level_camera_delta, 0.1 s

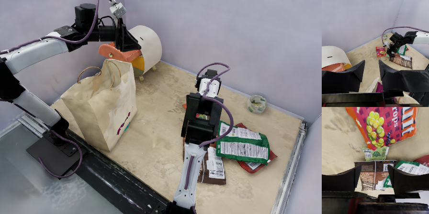R 183 758 630, -1 96 29, 100 1 0, 87. L -96 446 765, 94 17 31, 32 -6 -95, 44. Camera 819, 0 73 68, 100 0 0

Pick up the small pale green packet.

R501528507501500499501 L500500500500500500499
